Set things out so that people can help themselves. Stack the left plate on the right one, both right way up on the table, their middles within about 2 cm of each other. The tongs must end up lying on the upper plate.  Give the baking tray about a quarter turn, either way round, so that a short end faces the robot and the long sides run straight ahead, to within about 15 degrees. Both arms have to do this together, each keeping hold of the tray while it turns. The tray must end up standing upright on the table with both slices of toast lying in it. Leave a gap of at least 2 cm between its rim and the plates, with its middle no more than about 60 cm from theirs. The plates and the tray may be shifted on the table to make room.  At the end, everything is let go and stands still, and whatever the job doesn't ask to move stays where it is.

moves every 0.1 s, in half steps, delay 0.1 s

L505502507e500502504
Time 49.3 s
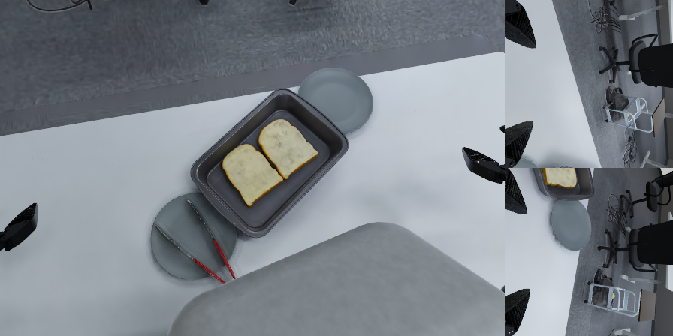C571 R610664322462560571588501547092e586656217 L389663293521559578597499475093e431652188

L519508524501504494500e500504514
L540518549504508486500e502508531
L566526574505510478500e504510547
L591530596505514474500e507512561
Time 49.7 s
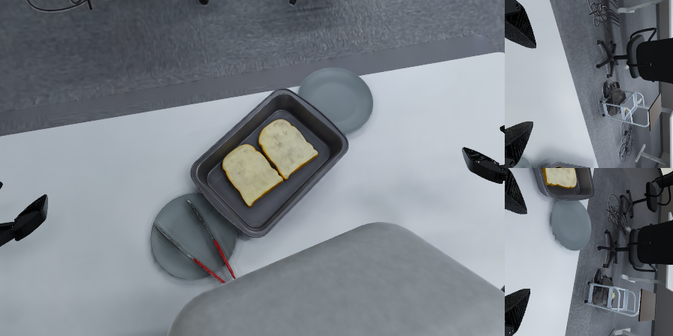C571 R610664322462560571588501547092e586656217 L395666299527556578596493472093e431653192

L617530613504520470500e507510575
L642528622502524470500e508506588
L666524627500528470500e511502596
L688518625495532471500e512496604
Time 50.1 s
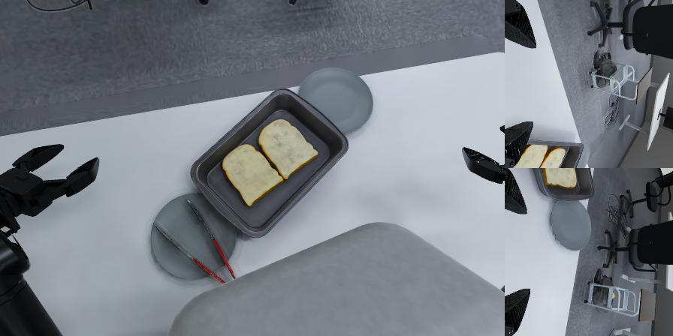C571 R610664322462560571588501547092e586656217 L423672325551546573586473457093e433654210

L703514617493534477500e513488608
L713508602490536483500e515480611
L716512580487536490500e517470609
L706516559484536498500e517462607
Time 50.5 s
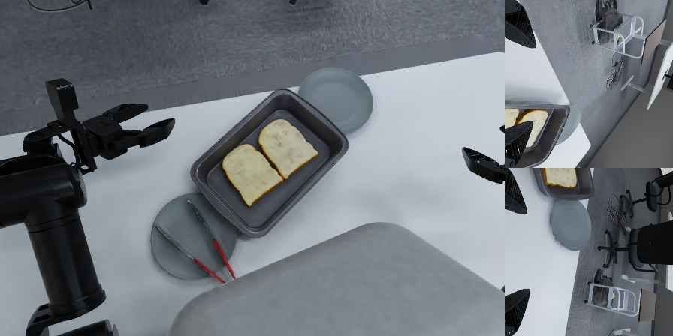C571 R610664322462560571588501547092e586656217 L459675343570542558572460443093e435652228

L691524537483536506500e518454605
L663532522482534514500e516446599
L630542510481530522500e517442593
L594548503482524530500e516438585
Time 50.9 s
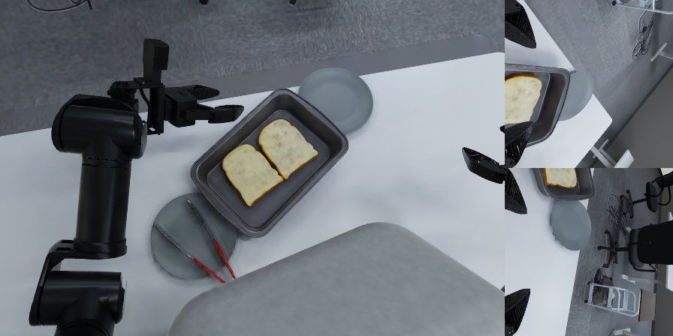C571 R610664322462560571588501547092e586656217 L494680351578551535560455433093e438643248

L561552499486518535500e515438572
L526552501488514535500e515440562
L496550503490510535500e514442554
L475542507492504535500e511446544
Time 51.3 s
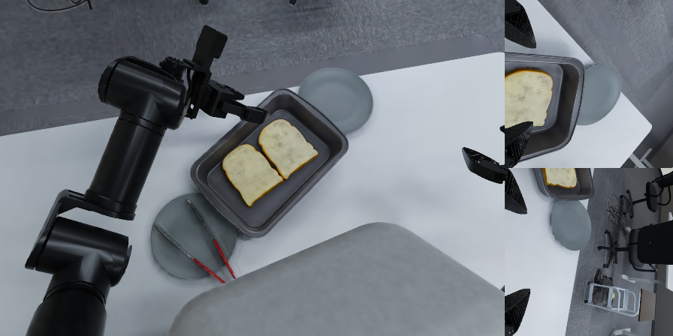C571 R610664322462560571588501547092e586656217 L505691351568571520561462431093e441631262

L463532510494502532500e510454535
L460522511497502526500e509462527
L465516510498500520500e506472519
L479510506499500512500e503482512
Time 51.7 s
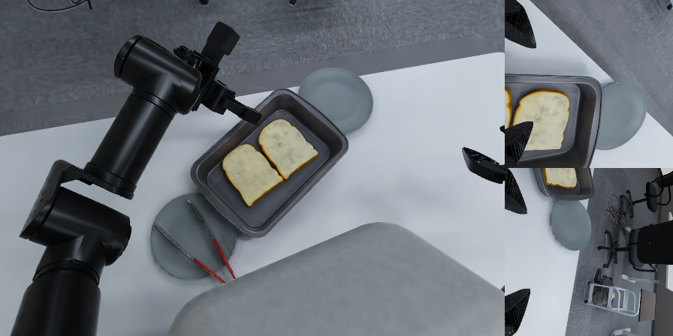C571 R610664322462560571588501547092e586656217 L497697353551584517567473431093e443623268

L492504503e502492504
L496500502
hold
hold
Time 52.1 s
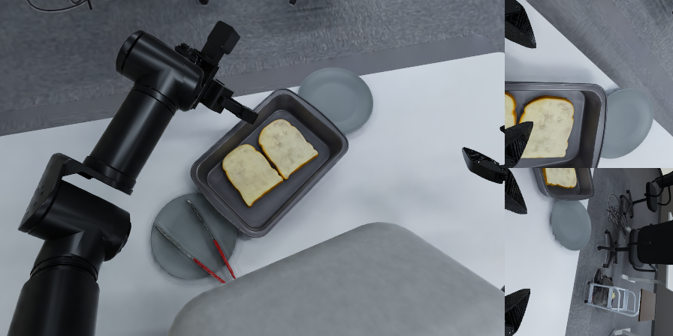C571 R610664322462560571588501547092e586656217 L496698353550585516568474431093e443621270

hold
R491500505500496498500e502500502
R468502516501484492500e503500506
R432506528502468484500e507498513
R397512536503452476500e510498517
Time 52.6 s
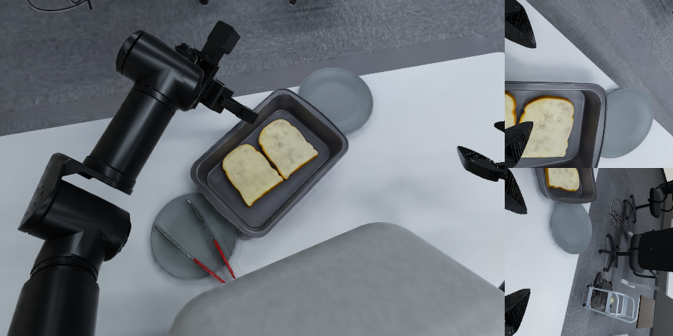C571 R606664324459561568584497554092e586656218 L496698353550585516568474431093e443621270

R367520536504440470500e513496522
R344530527504430466500e515496524
R326542507507420463500e515496526
R321552484507414461500e515494524
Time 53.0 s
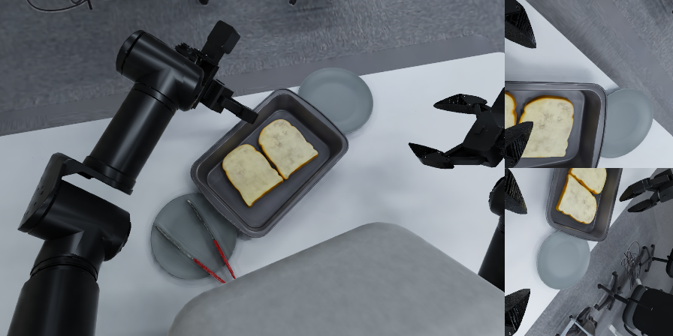C571 R574670330447571546543475587092e589655223 L496697353550585516568474431093e443621270

R326564459507412463500e515494524
R338572436507412463500e513494522
R359580415504416464500e514494520
R385578403504420468500e514494518
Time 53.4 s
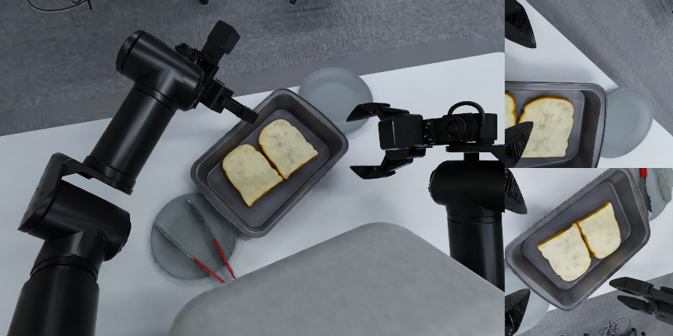C571 R541683318448584517477467592092e592654227 L496697353550585516568474431093e443621270

R413574403503428474500e512494514
R438564414501440478500e511494511
R462550431500456484500e509496509
R479528457501474490500e505498505
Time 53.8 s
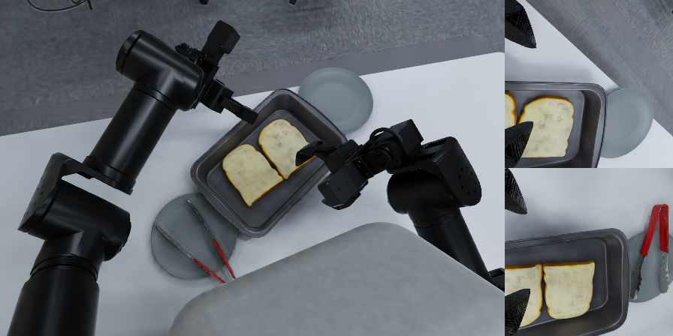C571 R527696301459591498436472571092e594653229 L496697353550585516568474431093e443621270

R494512483500490496500e504498500
R500504496
hold
hold
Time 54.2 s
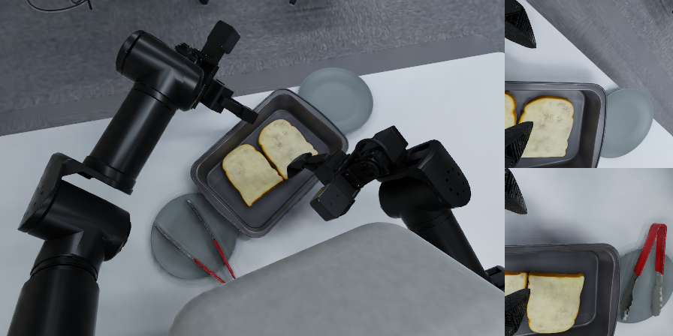C571 R526698299461592496432474568092e594652230 L496697353550585516568474431093e443621270

hold
R498510500500500500485 L500510496500498500486
R494520499500500500485 L501522492500498500486
R492526497500500498473e523490511 L500530486500500500474
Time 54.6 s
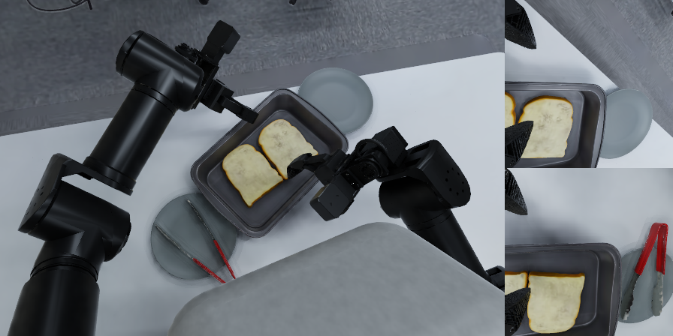C571 R526699299460592497432473568087e595652230 L496698353550585517568474431088e443621269

R491528495498500498480e529486514 L500530486500500500480
R497526496498498498473 L499528488500500502473
R492524497500498500481 L501528488500500500481
R496516500500500500488 L501520492500500500488
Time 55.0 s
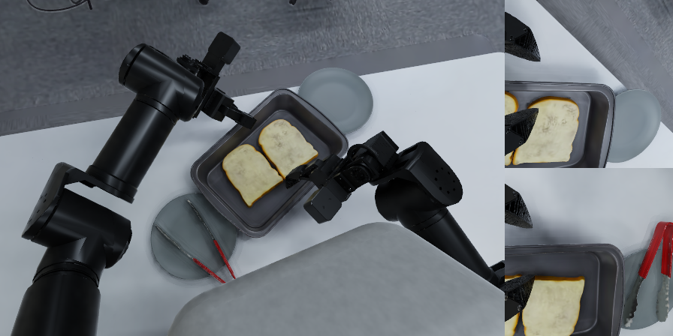C571 R524704299461592496432474568053e598651232 L496704351550585517568474431054e443624267

R496516498500500500482e515492510 L499520490498500500481e492500499
R494516497500500500485e519490512 L499518492500500500485e490498499
R498518496500498498488 L491522493500498504488
R496510498500498500460 L497514496500500502460
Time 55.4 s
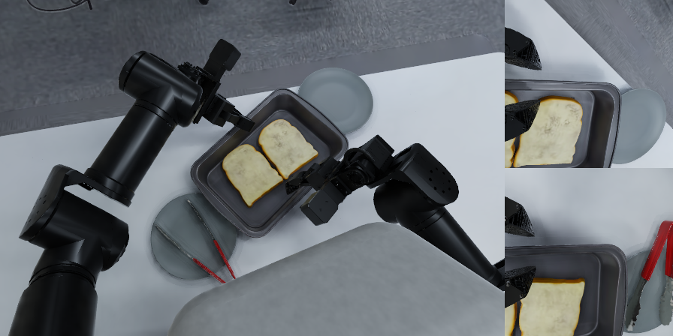C571 R524707299461592497432474569038e600650232 L496706350550585517568474432039e442625267

R500504500500500500463 L503508494500500500464
R500500502500500500474 L502504496500500500473
R500500500500500500488 L500504498500500500488
R500500500500500500488 L500504498498500500487
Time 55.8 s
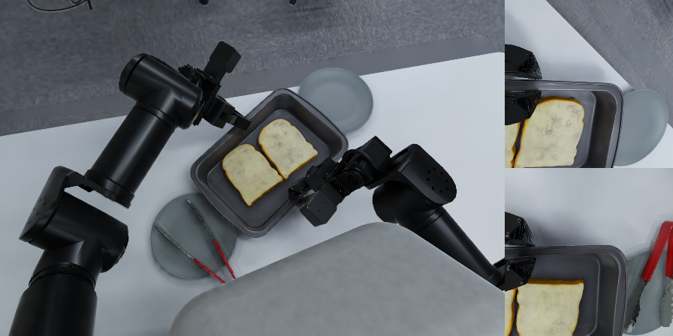C571 R523708298461592496432473568013e600650233 L496707349549585517568474432014e442625266

R500500500500500500488 L500504498498500500487
R500490500 L498494498
R500480500 L498484498
R500474502 L500476500
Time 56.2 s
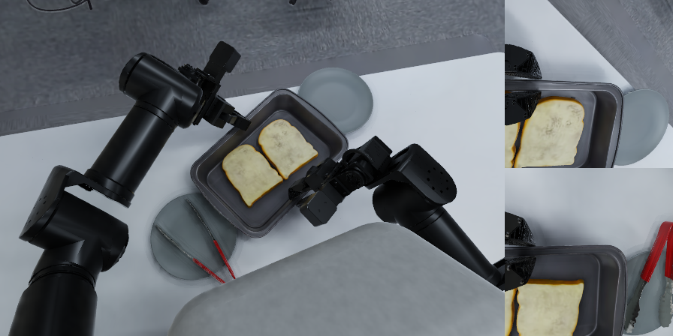C571 R523707298461592496432474568013e601649233 L496706349549586516568474432014e441625267

R500470504e516490514 L502470504
R499470506e520486517 L502468504
R499470506 L501468506
R499480506 L500480504
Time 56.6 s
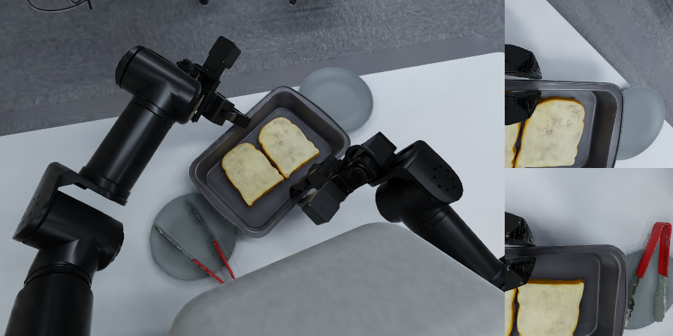C571 R523702298461592496432474569013e602648234 L496702348549586516568474432014e440624267

R500490504 L502490504e489490505
R500494504 L502494502e492492503
R498494504 L500494504
R498496504 L500494502
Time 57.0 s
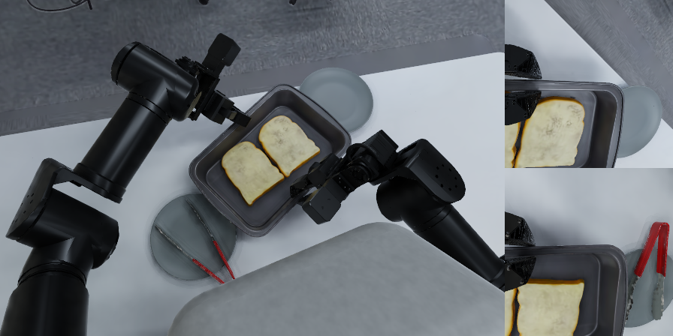C571 R524701298461592496432474568013e603648235 L496701349549585516568474432014e439623267

R498496504 L500496502
R500496504 L502496502
R500496504 L502498502
hold
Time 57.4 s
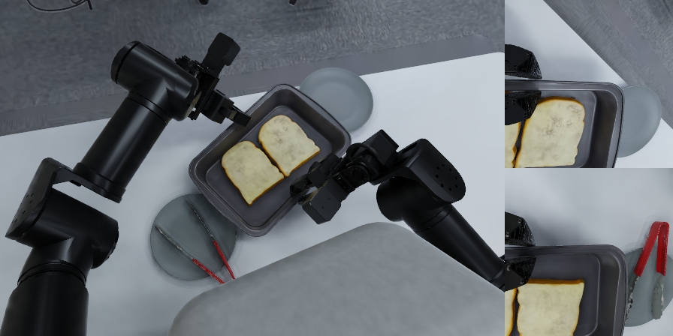C571 R524701298461592496432474568013e603648235 L496700349549585517568474432014e439623267

hold
hold
R506500497500494500490 L495500489500494500490
R515500492500486500490 L492500479500486500490
R519502490500484498490 L493500471500484500490
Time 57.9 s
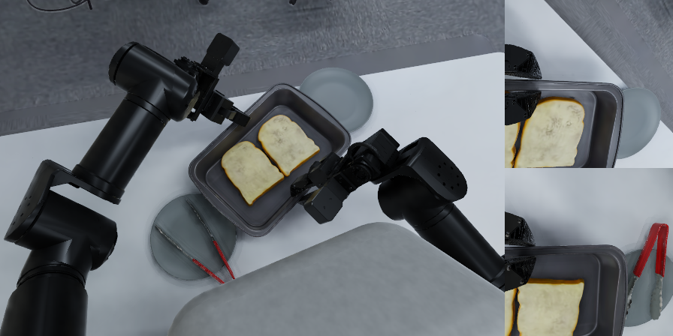C571 R525700298461592495429473565013e605646236 L495700347548586519572474435014e437625265

R519502490498484498490e532474522 L493500473500484498490
R519502490498484500490e533472524 L493498471500484498490
R521504492500484500490 L495498471500484498490
R521504492500484498490 L497498471500486498490e484528468
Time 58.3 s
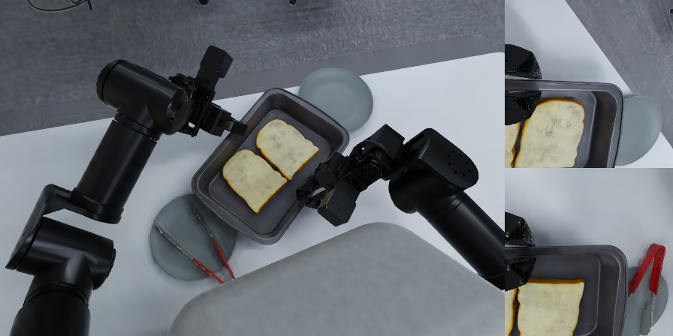C571 R528700296461592490422473556013e609642240 L493700342545586524579475444014e435633258

R521504492500484498490 L497498471500486498490e484524468
R517504492500486500490e522476521 L495498471500486498490
R517504492498486500490e522474521 L497498471500486498490
R519504492498484498490 L499498472500484498490
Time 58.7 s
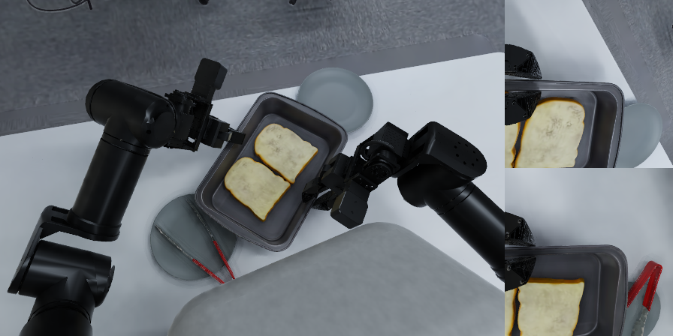C571 R531700295462592487417473549013e612639242 L491700337542586528584475451014e434638252

R519504494500484498490 L499498472500484496490e501530462
R519504492500486498490 L501498472500486496490e497526461
R515504492498486500490 L497498471500486498490
R517504492498486500490e512480522 L499498472500486498490
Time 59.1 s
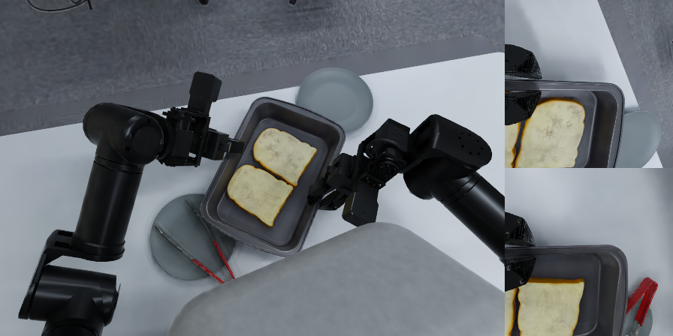C571 R534700294464592483412473538013e614636246 L490700331538586534589475462014e436645244

R517504494498486498490e511478524 L502498470500486498490e511526459
R517504494498484498490 L501496472500484498490e505522460
R515504494498486498490 L499498472500486498490
R515504494498486498490 L502498470500486496490
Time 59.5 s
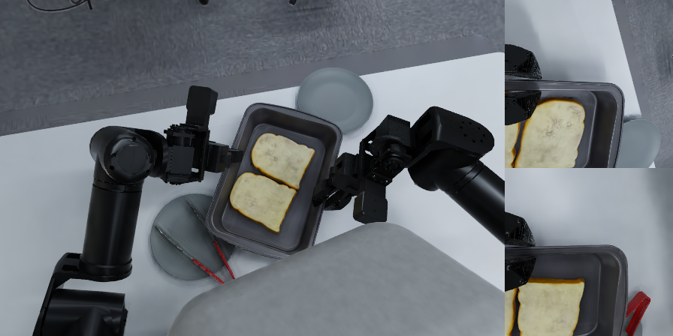C571 R537700293467592479408473530013e615633249 L489701326535586537592475471014e438649237

R515504494500486500490 L502498470500486498490
R515504494500486500490e506484519 L502498470500486498490e501516458
R515504494498486500490e506482521 L503498472500486498490e487512458
R513504493498486498490 L502500470500486498490
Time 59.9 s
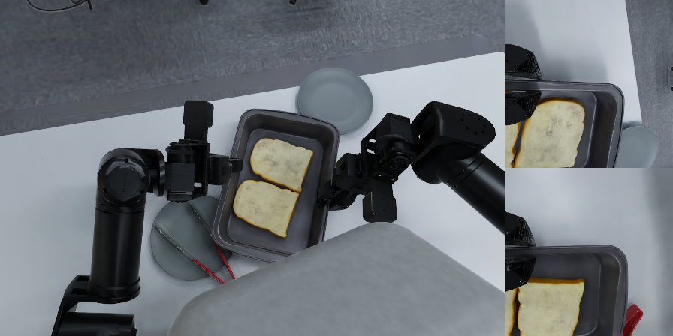C571 R539700292469592476406473520013e616632252 L488700320531586541595474480014e442653229

R513504493498486498490 L502500468502488498490
R513504493498486500490 L502498468500486498490
R511504495498486500490 L502498470500486500490e483506460
R511504495498486498490e499486522 L501498472500486498490e468502462
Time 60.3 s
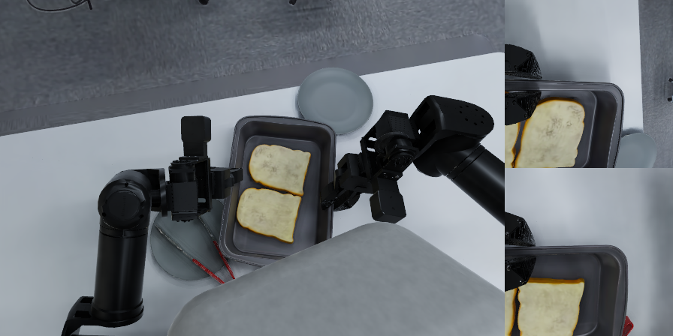C571 R541700292471592473404473511013e615630255 L488700314528586544596474490014e442656220

R509504495498486498490e499482522 L500500470502488500490
R513504493498486498490 L504500468500488500490
R513504493498486500490 L506498468500488500490e484500462
R511504495500486500490 L506498468500486500490e478498463
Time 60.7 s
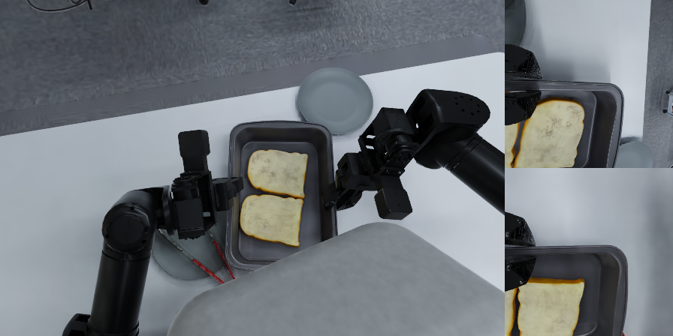C571 R543700292475592470404474500013e614628260 L488700308523586546597474501014e439657212

R509504495500486500490 L502500468500488500490
R509506493498486498490e496486520 L504502468500488500490
R507506495498486498490e493484523 L502502470500488500490
R511506495498486500490 L506500468500486498490e493498461
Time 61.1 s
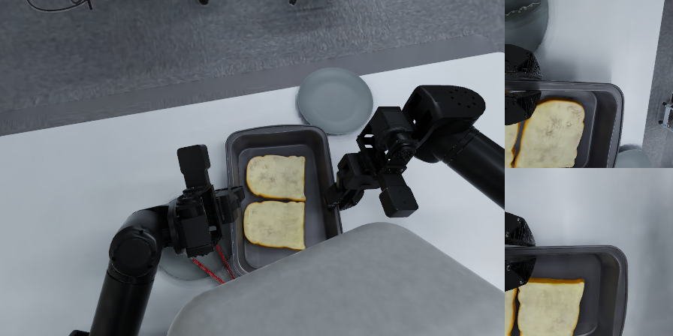C571 R545700291478592468404474491013e612626263 L488701302518586548596474510014e438656204

R511506495498486500490 L506500468502486500490e488496462
R507506493498486500490 L504502468502488502490
R507506495498486498490 L504502468500488500490
R507508495498486498490 L506502470500488500490
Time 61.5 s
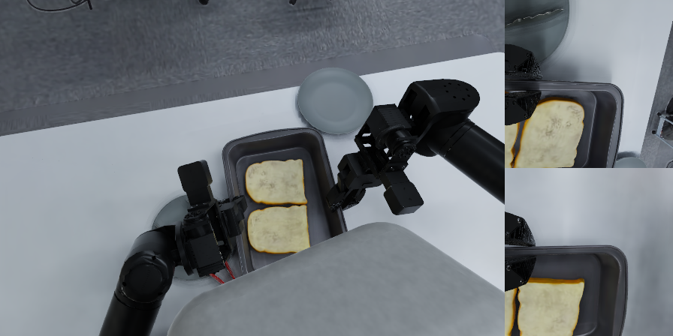C571 R546701291481592466405474481013e610625266 L489701296513585550595474519014e438656196

R505508495500486500490e492486519 L506502470500488500490
R507512495500488500490e494486517 L507506473500488498490e493494473
R508512497498490498490 L509508479500490498490e488494478
R505522495 L506516487
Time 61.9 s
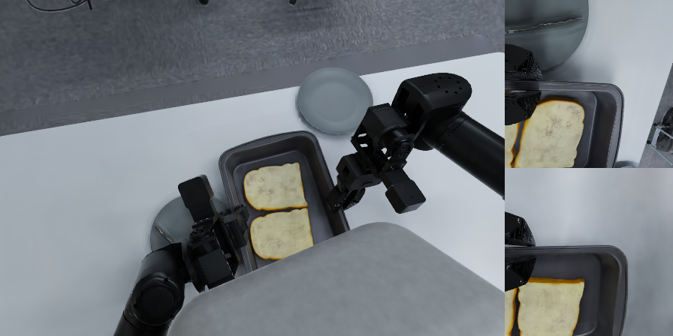C571 R547702291484592465407474474013e609624269 L489703292509586551593474527014e439655191

R502528496 L503522494
R503530494 L504524497
R503528494 L504522498
R503518494500500500522 L504512498500500498521e488498503
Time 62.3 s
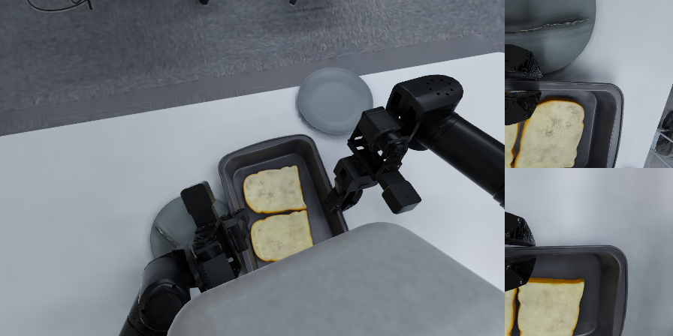C571 R547707291485592464407474473013e606625270 L489707291508585552593474528014e437655189

R501508494498500500522e502496502 L502506496500500500521e488498503
R501504494498500500519e502494504 L500504496498502502518
R508504497500500498508 L500502498500502500508
R509506495
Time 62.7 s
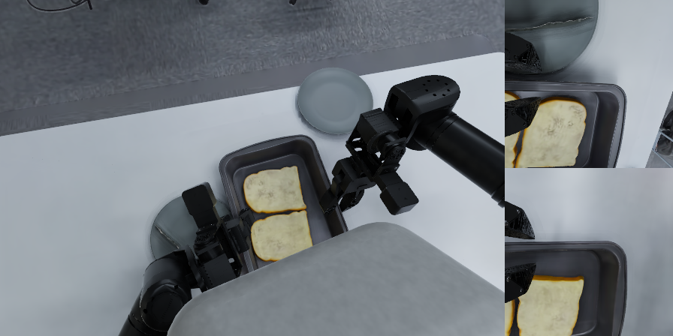C571 R546707291484592465408473473033e606625270 L490707291509585551593474527034e436655190

R505506495
R504504498
R504502498
R506490501 L496488500
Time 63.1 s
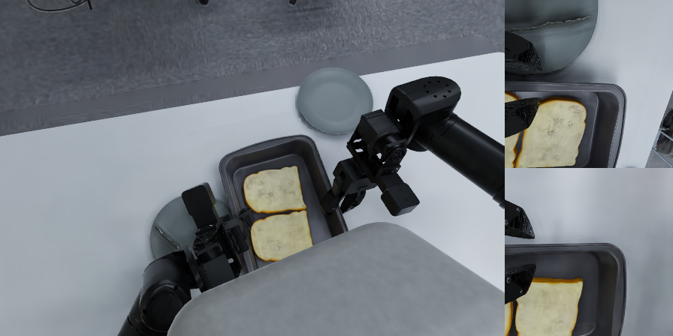C571 R547708290484592464407473473033e606625269 L489708291509585551593474527034e436654190

R508478501 L494476499
R508472503 L494470499
R508472503 L494470499
R508472503 L492470499
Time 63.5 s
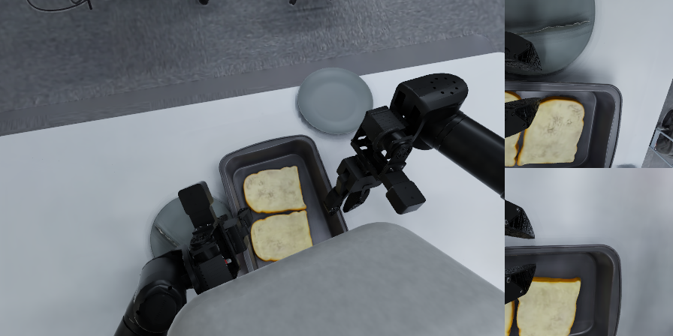C571 R548704290484592464407474473033e608623269 L488704290509585551593474527034e435654190

R508472503 L492470501
R506472503 L492470501
R506470503 L492470501
R504482502 L494480501
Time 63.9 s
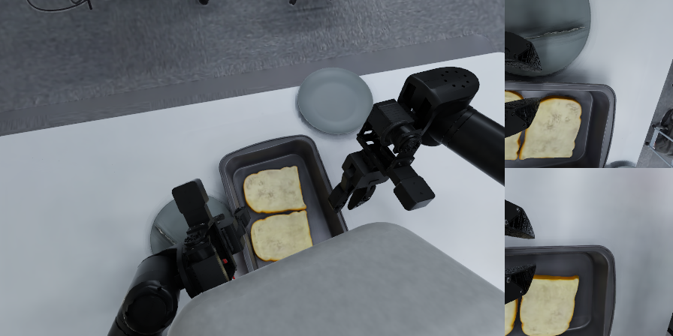C571 R549697291484592464407474473033e611620270 L487698289509586551593474527034e434654190

R502494502e503486506 L498492504
Re501490506
hold
hold
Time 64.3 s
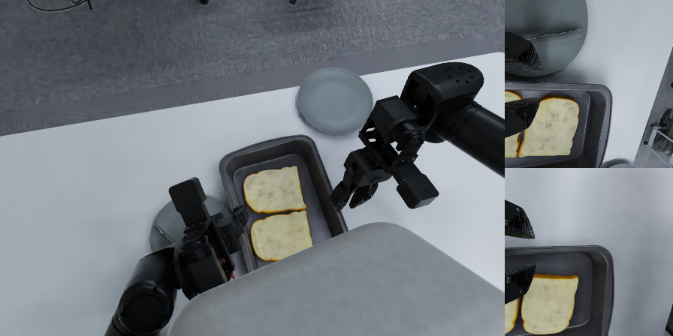C571 R550697291484592464407474473033e612618270 L486697290509585551593474527034e434654190

hold
R505498511502506504500 L495498493500498496500
R512498522503510508500 L488498486501494492500
R517498526505514509500 L484500482501494492500
R515498526505514509500 L482502482499494492500
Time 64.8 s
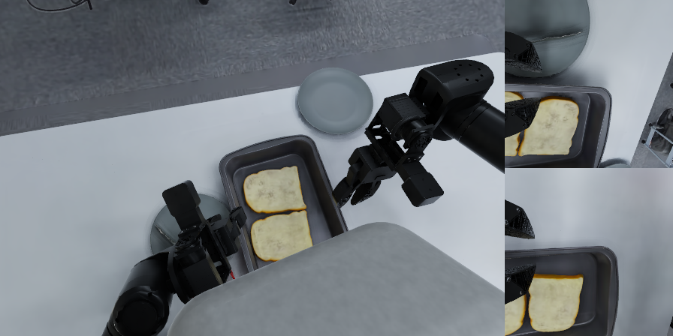C571 R551696294478592467407470478033e614618269 L485696288511585552591470529034e432652186

R515496524505514511500 L482500484499494492500
R513498526505514511500 L482500484501494490500
R515498526505514511500 L484500482501494490500
R513498526505512511500 L482500480501492492500
